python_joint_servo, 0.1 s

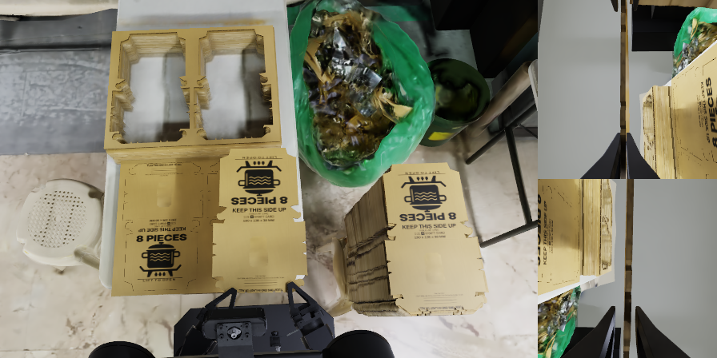R joints 49 1 4 -121 94 -17 -20, 185 -110 201, 91 41 -1, 1 1 100, 16. L joints -45 -3 -16 120 -100 15 20, 178 33 202, 81 -58 1, 1 0 -100, 4. Camera 80 -48 1324, 32 -2 -95, -4 -100 0
right.servo_j([0.859, 0.010, 0.077, -2.118, 1.633, -0.299, -0.349])
right.gripper.move(0.016)
left.servo_j([-0.791, -0.046, -0.283, 2.088, -1.743, 0.265, 0.348])
left.gripper.move(0.004)

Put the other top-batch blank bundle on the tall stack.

right.servo_j([0.843, 0.012, 0.085, -2.116, 1.630, -0.290, -0.342])
right.gripper.move(0.000)
left.servo_j([-0.789, -0.050, -0.285, 2.086, -1.738, 0.265, 0.346])
left.gripper.move(0.000)
